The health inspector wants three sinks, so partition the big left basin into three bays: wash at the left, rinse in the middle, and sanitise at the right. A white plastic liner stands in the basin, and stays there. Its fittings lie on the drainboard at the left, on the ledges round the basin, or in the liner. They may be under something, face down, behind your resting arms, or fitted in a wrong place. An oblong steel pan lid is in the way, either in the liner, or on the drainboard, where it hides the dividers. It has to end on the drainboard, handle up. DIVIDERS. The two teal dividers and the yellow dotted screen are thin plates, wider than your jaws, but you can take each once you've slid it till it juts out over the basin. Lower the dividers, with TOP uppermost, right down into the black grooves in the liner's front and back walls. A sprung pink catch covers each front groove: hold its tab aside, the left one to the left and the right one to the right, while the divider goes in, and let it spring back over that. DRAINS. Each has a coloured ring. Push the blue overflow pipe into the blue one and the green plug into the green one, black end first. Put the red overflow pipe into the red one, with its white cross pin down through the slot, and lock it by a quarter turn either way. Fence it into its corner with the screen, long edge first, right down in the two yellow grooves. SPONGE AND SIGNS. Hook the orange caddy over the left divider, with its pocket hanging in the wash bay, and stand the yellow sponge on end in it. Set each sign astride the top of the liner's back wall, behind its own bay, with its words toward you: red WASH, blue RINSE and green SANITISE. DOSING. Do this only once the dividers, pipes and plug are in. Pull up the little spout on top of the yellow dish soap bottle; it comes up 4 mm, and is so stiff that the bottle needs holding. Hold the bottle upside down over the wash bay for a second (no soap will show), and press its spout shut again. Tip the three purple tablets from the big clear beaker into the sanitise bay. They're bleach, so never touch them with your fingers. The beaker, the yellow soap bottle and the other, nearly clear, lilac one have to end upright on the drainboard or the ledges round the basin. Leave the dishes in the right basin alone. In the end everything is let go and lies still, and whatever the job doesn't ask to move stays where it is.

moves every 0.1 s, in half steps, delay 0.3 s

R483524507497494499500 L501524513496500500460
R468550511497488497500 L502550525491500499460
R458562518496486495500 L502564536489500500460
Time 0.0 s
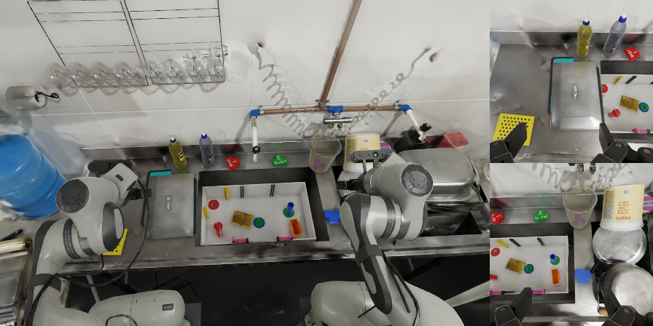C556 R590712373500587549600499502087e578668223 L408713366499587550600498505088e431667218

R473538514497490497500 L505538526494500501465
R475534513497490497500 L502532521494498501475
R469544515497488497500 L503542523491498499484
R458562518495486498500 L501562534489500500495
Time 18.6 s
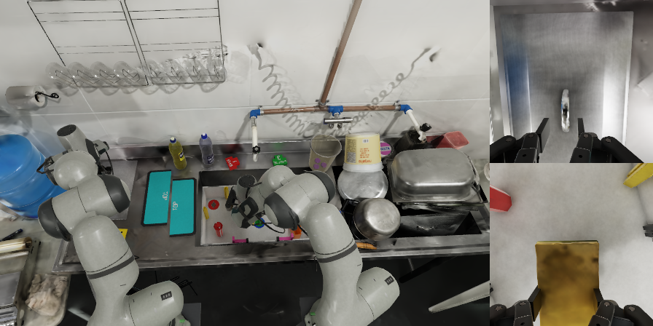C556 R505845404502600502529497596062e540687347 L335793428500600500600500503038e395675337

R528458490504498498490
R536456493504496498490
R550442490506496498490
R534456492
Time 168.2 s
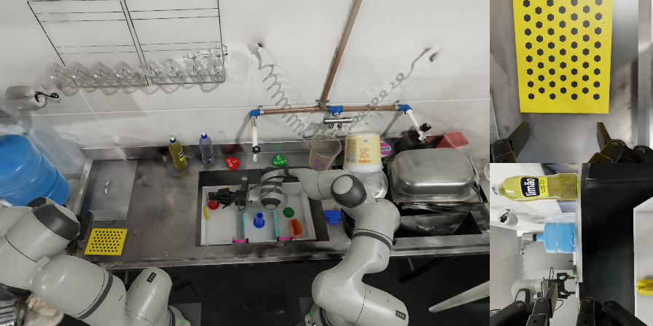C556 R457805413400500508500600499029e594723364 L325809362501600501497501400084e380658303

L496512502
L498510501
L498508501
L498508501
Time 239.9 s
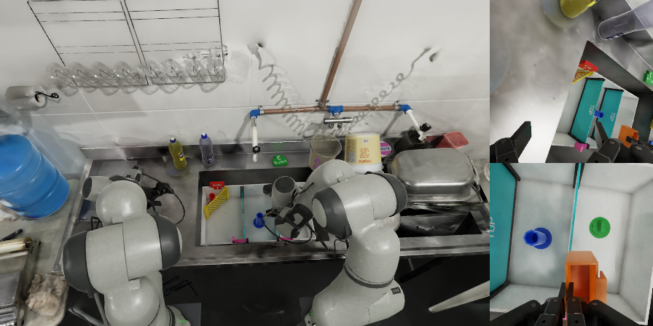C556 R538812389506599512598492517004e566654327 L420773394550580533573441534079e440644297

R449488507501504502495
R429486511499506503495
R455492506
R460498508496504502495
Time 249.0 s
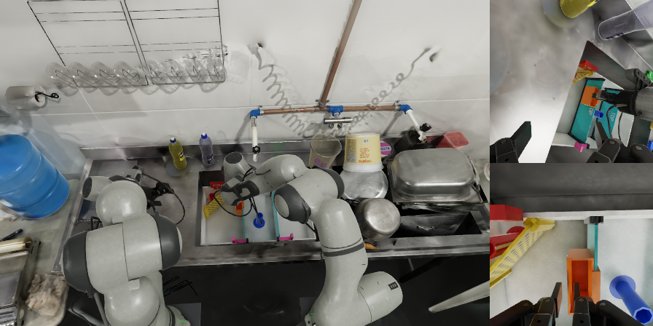C556 R487828418500600498600500504018e546687351 L420773394550580533573441534079e440644297

hold
hold
hold
hold
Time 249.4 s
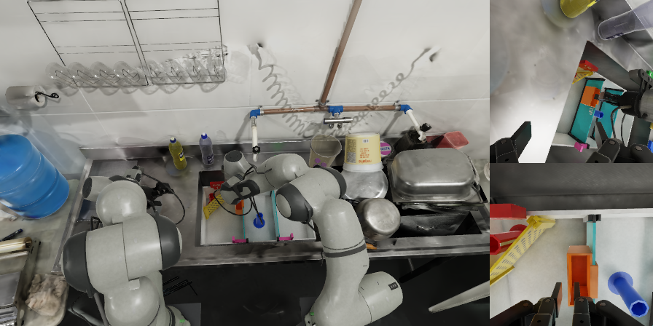C556 R488826418500600497600500504018e547685350 L420773394550580533573441534079e440644297

R515492483500488489540
R529484466500476478540
R534474457502472473540
R531474461500472474540
R539482464500472474540
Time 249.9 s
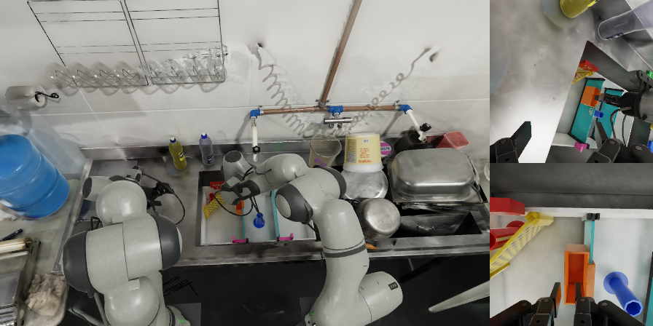C556 R490826416505600497599495511025e546684349 L420773394550580533573441534079e440644297

R538482467499472477540
R543478464500470478531
R550474464498470479523
R559476471497470484514
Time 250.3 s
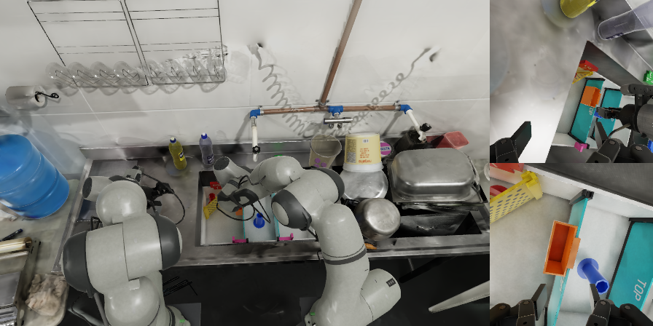C556 R498821406526597500590476535065e543677342 L420773394550580533573441534079e440644297

R563480475495470487506
R548486486497480493500
R547486489496484495500
R556484489494478496500
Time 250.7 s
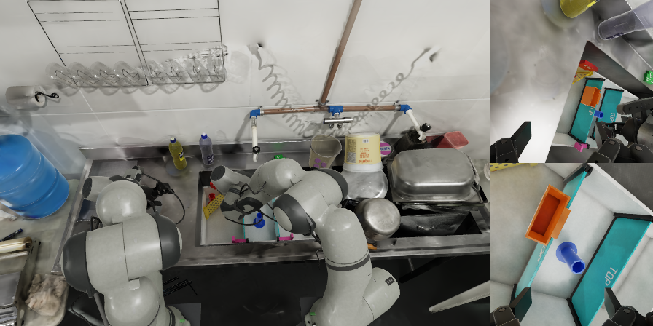C556 R507816400537593504578467554088e543671338 L420773394550580533573441534079e440644297

R567482489492478497500
R567482493492478501500
R566486496492480501500
R568486497490480502500
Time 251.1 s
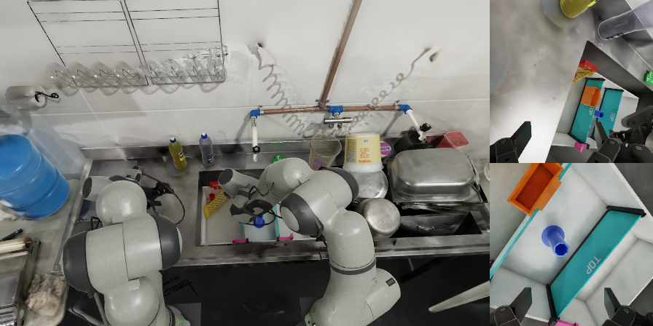C556 R519813398540592506567467566087e548666335 L420773394550580533573441534079e440644297

R545490498494486502500
R543488504494486502500
R554486505491480499500
R572484511488480498500
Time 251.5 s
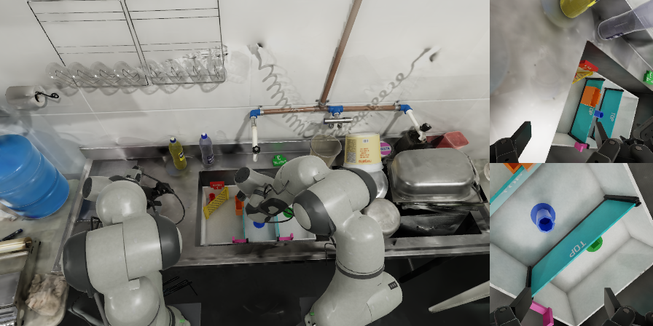C556 R533810397538592505557472578087e555660332 L420773394550580533573441534079e440644297

R545490509494488501500
R537492510493488499500
R547488515490480498500
R571482524488478498500
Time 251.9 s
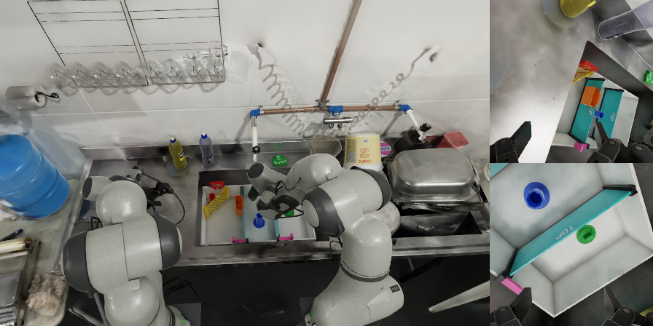C556 R545808399537593504546478586087e562657331 L420773394550580533573441534079e440644297

R544488516496488500500
R534492514494488496500
R542488521491480493500
R565484535489480494500
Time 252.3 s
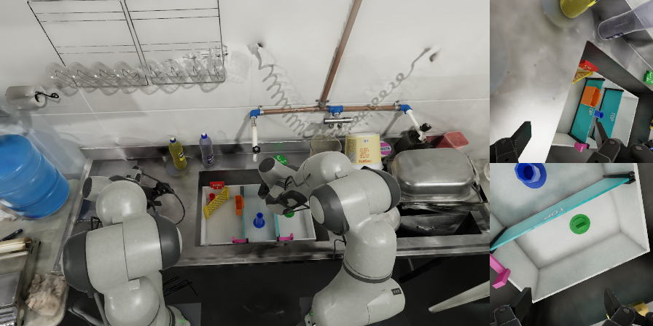C556 R555805403538593503535483592087e565656331 L420773394550580533573441534079e440644297

R565488540490480496500
R556490535489478494500
R547490534491480493500
R531492522494490496500
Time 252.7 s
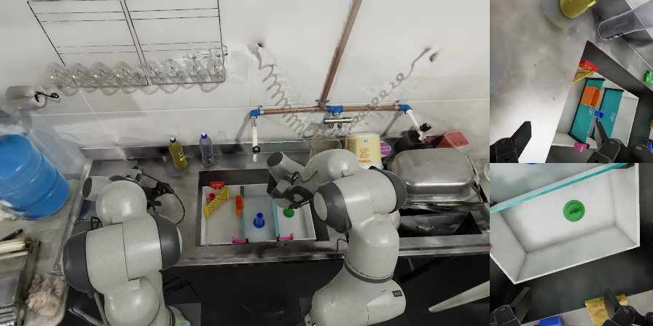C556 R567803408541591501519490598087e569657332 L420773394550580533573441534079e440644297

R525496518494492496500
R524494516494490496500
R528494521496490495500
R524496516497492497500
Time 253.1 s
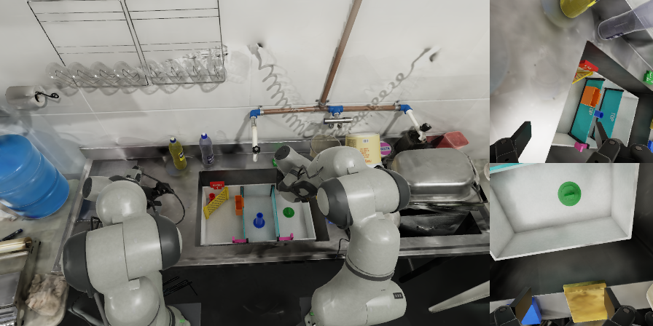C556 R575801413544590501508495600087e571658333 L420773394550580533573441534079e440644297

R515498511497494497500
R513496510497494499500
R513496510
R515498509499496498500
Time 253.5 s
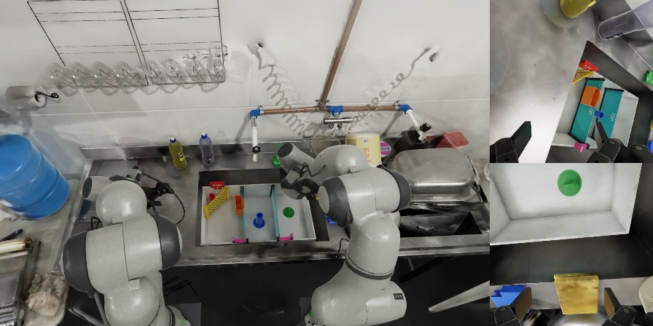C556 R579800416546589501502498600087e572658334 L420773394550580533573441534079e440644297

R513498510497494497500
R510498509
R507500506
R503500501
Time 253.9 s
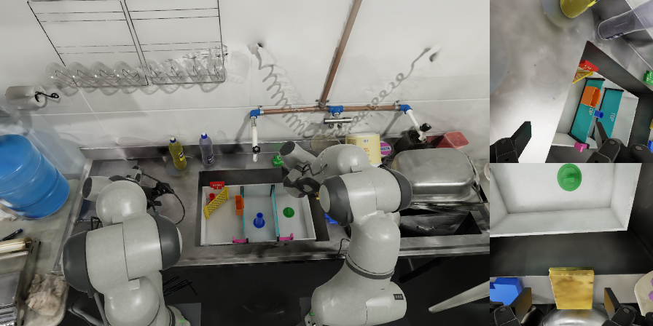C556 R582799418547589501499500600087e572658335 L420773394550580533573441534079e440644297

hold
hold
hold
R509518501
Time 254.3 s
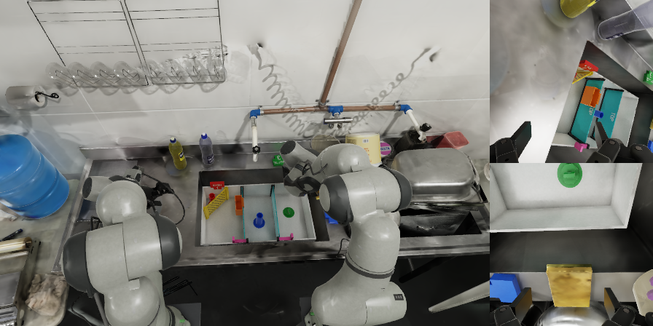C556 R583799419547588501498500600087e573659336 L420773394550580533573441534079e440644297

R515532500
R519538503
R510520504
R508510503
R508512503
R510518502
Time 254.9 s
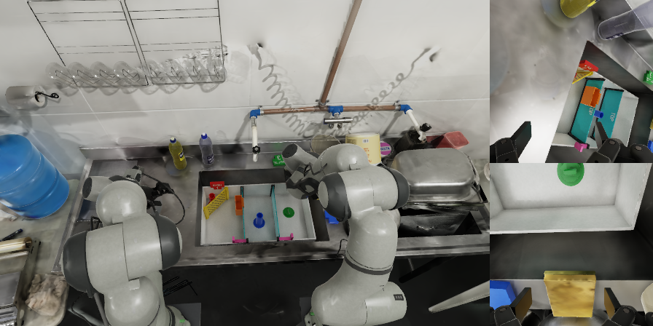C556 R586805418547588500498501600087e573662339 L420773394550580533573441534079e440644297

R510518502
R508512503
R508512503
R508512503
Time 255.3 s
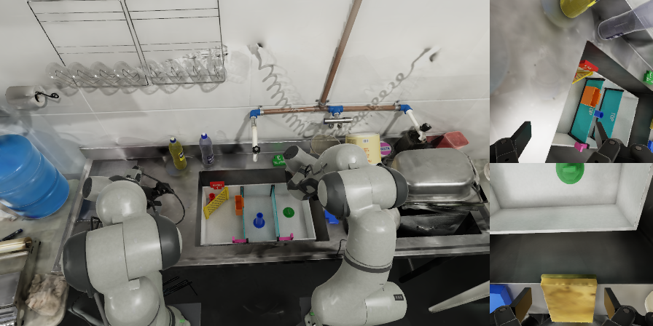C556 R587808418547588500498501600087e573663340 L420773394550580533573441534079e440644297

R505510502
R503504503
hold
hold
